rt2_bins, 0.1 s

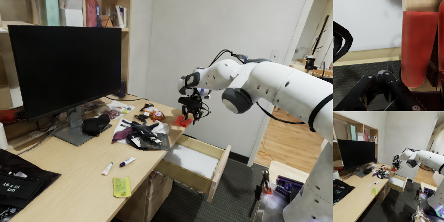R 622 -478 10, 3 -3 -100, 100 1 3, 51. Camera 183 597 597, 45 -79 -42, -83 -54 12

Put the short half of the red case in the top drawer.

0 128 128 128 128 128 128 225
